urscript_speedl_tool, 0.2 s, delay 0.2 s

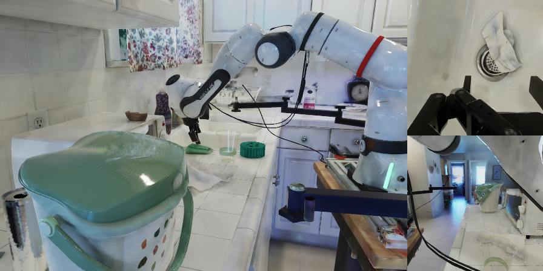R -24 368 1393, 30 83 47, -2 50 -86, 73. Camera 374, 0 25 97, 100 0 0

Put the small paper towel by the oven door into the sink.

speedl(in_tool([0.066, -0.060, -0.200, 0.28, 0.14, -0.01]), a=5)
rq_move(0)
